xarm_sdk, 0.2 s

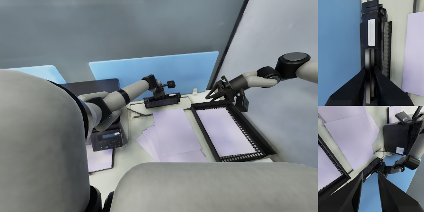R 417 -157 252, 6 69 -72, 7 72 69, 32. L 646 44 74, 36 -30 -89, -93 -21 -31, 18. Base. Camera 66 59 577, 69 0 -72, 0 -100 0
right.set_servo_cartesian([417.3, -156.8, 252.5, 136.4, -0.3, 174.3])
right.set_gripper_position(299)
left.set_servo_cartesian([646.5, 44.0, 74.0, -160.9, -20.5, -84.2])
left.set_gripper_position(167)
base.move(0.0, 0.0, 0.0)

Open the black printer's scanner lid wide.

right.set_servo_cartesian([417.0, -154.4, 252.7, 135.7, 0.2, 175.9])
right.set_gripper_position(307)
left.set_servo_cartesian([644.8, 41.0, 73.1, -161.0, -20.8, -84.5])
left.set_gripper_position(0)
